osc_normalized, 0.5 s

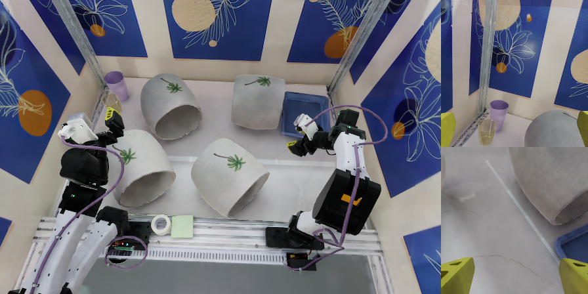R 322 -302 179, 49 60 -63, 83 -54 14, 64. L 246 330 373, 95 25 16, 23 -96 17, 93. Camera -180 -42 930, 51 1 -86, 3 -100 1

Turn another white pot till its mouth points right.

[-0.440, 0.128, -0.071, 0.031, 0.057, -0.192, -0.38, 0.000, 0.000, 0.000, 0.000, 0.000, 0.000, -1.00]
